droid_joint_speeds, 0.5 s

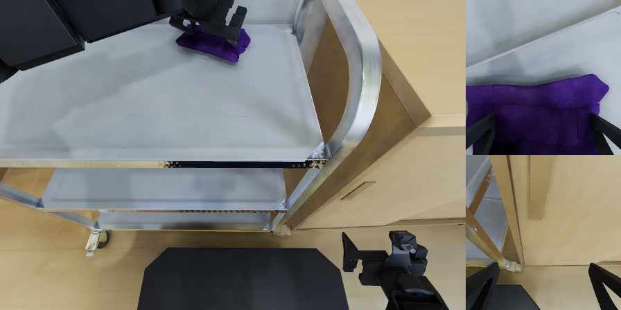R joints 47 9 -7 -120 -4 -1 18, 299 -279 -213, 83 -8 -55, 0 -99 14, 99. L joints 80 -24 -82 86 78 38 -68, 686 71 25, 41 -17 -90, -39 -92 -1, 100. Torso joints 220. Base. Camera 219 27 289, 51 1 -86, 1 -100 0

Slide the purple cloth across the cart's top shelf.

[0.00, 0.00, 0.00, 0.00, 0.00, 0.00, 0.00, 0.01, -0.01, -0.33, 0.02, 0.07, 0.04, -0.14, 0.01, 0.01, 0.000, 0.000, 0.000, 0.000]
